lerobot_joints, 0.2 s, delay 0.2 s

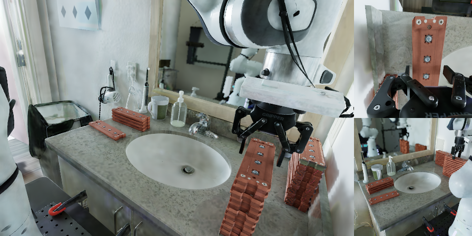R joints -22 -5 -23 -127 -2 123 -47, 363 -367 184, 1 -1 -100, -4 100 -1, 74. Camera -44 -374 401, 81 45 -38, 52 -85 11
{"j1.pos": -22.0, "j2.pos": -5.1, "j3.pos": -23.0, "j4.pos": -127.2, "j5.pos": -2.2, "j6.pos": 123.2, "j7.pos": -47.1, "grip.pos": 84}

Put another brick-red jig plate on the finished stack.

{"j1.pos": -21.9, "j2.pos": -5.6, "j3.pos": -23.0, "j4.pos": -127.8, "j5.pos": -2.6, "j6.pos": 123.2, "j7.pos": -46.8, "grip.pos": 84}
